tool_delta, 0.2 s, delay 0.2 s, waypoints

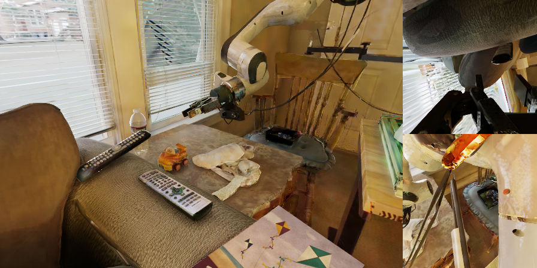R -41 241 720, -81 30 -50, 45 -23 -86, 44. Camera 460, 0 40 92, 100 -1 0

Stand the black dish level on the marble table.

R512497448512513510499
